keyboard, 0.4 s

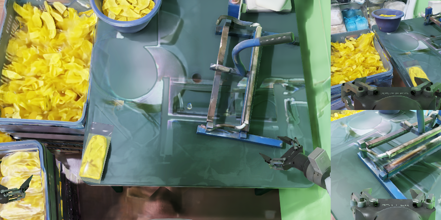R 348 1205 275, -46 71 53, 75 0 66, 84. L -436 1083 180, 31 58 75, 92 1 -39, 103. Camera 1306, 0 95 32, 100 0 0

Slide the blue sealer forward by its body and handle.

R> d1 f9 w6 k1 q1 l1 x1
